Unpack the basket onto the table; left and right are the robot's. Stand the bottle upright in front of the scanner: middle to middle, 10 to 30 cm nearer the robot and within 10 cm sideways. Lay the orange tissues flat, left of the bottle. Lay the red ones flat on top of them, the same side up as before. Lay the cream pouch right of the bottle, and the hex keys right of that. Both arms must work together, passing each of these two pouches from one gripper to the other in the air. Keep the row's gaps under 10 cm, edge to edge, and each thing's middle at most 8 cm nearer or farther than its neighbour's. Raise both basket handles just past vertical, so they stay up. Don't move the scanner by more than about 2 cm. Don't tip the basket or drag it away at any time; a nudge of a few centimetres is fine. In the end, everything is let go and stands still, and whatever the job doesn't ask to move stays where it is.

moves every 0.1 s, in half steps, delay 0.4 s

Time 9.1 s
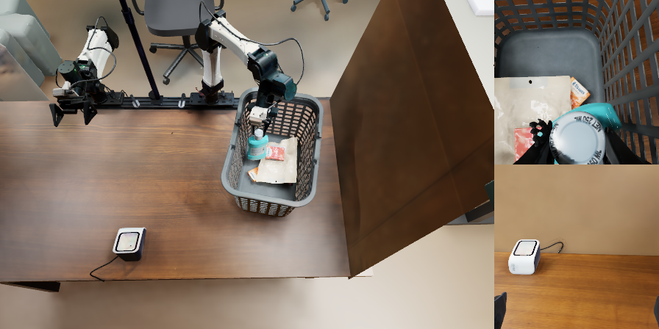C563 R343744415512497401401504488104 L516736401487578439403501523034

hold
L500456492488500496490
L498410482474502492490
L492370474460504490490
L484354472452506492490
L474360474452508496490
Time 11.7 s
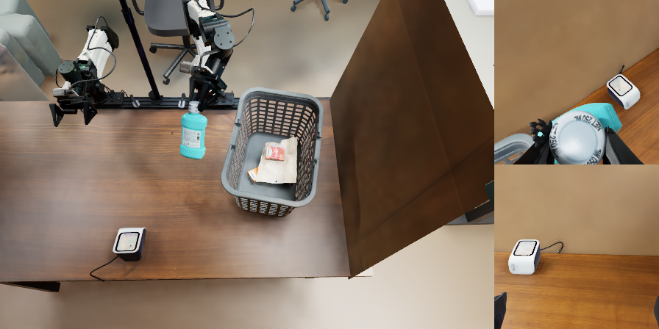C563 R343744415512497401401504488104 L466686390458529414417527549034

L472570470522492498490
L466576464524492496490
L452592460528494496490
L468586462524492496490
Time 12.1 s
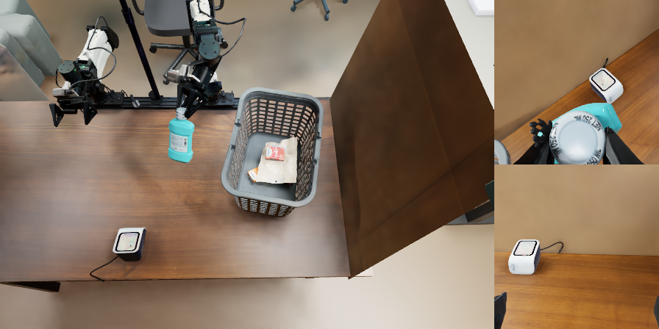C563 R343744415512497401401504488104 L457692390455535418420524554034

L472588460524490494490
L466586460524490494490
L452594460528492494490
L466588464524490494490
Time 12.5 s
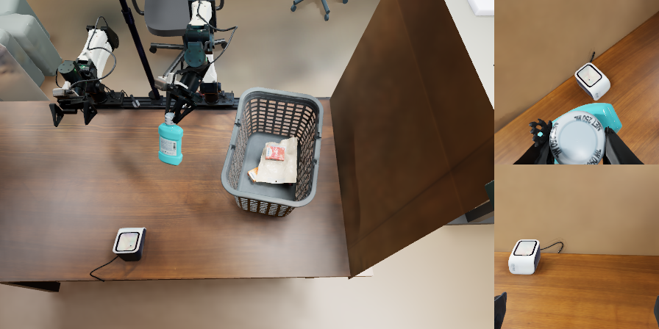C563 R343744415512497401401504488104 L448697388453541422422522559034

L468588464524490492490
L464590464524490492490
L452596462526492492490
L466582466522492492490
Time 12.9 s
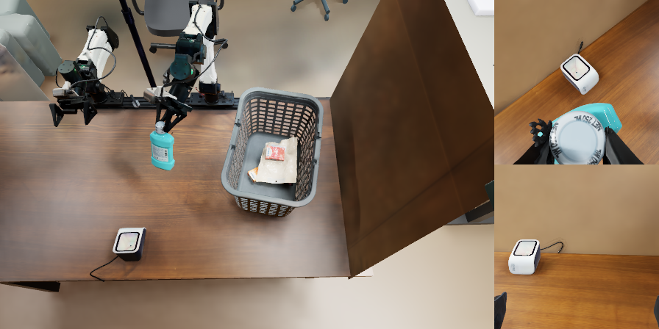C563 R343744415512497401401504488104 L439706385452550428424517563034

L466580466522490492490
L462578466520490490490
L448582464522492490490
L462564466516492492490
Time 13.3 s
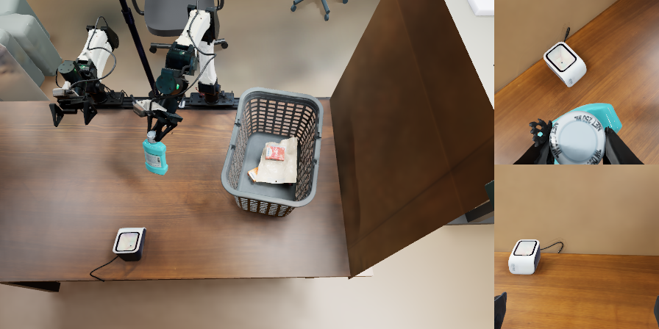C563 R343744415512497401401504488104 L430715383452558434426513565034

L464556464514490492490
L460556464514490492490
L448566462518492490490
L460564470516492490490
